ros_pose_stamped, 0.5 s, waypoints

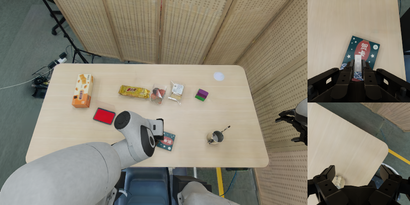R 319 -590 261, 0 0 -100, -85 -53 0, 85. L 283 -44 109, 1 -42 -91, -100 -5 1, 13. Camera 153 -19 887, 38 2 -93, 7 -100 1
right_pose: {position: {x: 0.3192, y: -0.5905, z: 0.2612}, orientation: {x: 0.873, y: -0.487, z: 0.000, w: 0.002}}
right_gripper: {position: 0.0849}
left_pose: {position: {x: 0.2827, y: -0.0436, z: 0.1093}, orientation: {x: 0.707, y: -0.673, z: 0.154, w: 0.153}}
left_gripper: {position: 0.0133}

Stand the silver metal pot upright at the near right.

right_pose: {position: {x: 0.3196, y: -0.5922, z: 0.2618}, orientation: {x: 0.873, y: -0.487, z: 0.001, w: 0.002}}
right_gripper: {position: 0.0850}
left_pose: {position: {x: 0.2812, y: -0.0529, z: 0.0923}, orientation: {x: 0.707, y: -0.673, z: 0.156, w: 0.152}}
left_gripper: {position: 0.0000}
